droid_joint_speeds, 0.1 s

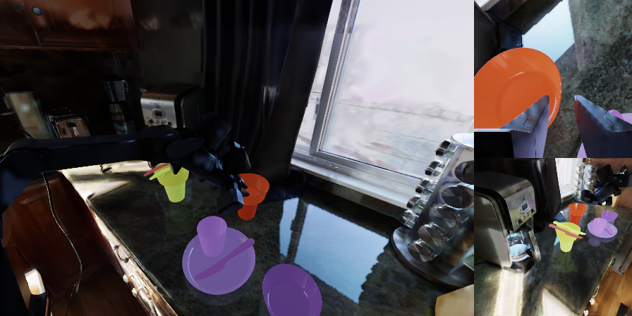R joints -12 100 92 -36 11 30, 470 -135 161, 65 -33 -69, -64 -73 -25, 20. Camera 139 -385 478, 68 57 -47, 65 -76 2

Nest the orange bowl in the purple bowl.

[0.00, 0.12, 0.01, 0.12, 0.07, 0.00, 0.77]
